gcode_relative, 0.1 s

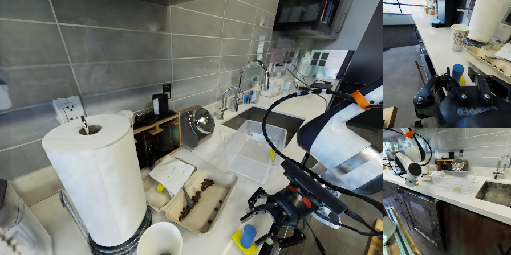R 335 273 231, 26 88 -40, 97 -25 8, 51. Camera 252 525 635, 70 -53 -47, -59 -80 2

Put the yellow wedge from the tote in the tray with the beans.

G91 G1 X1.8 Y0.6 Z0.4 A0.1 B-0.3 C0.0 S50.2
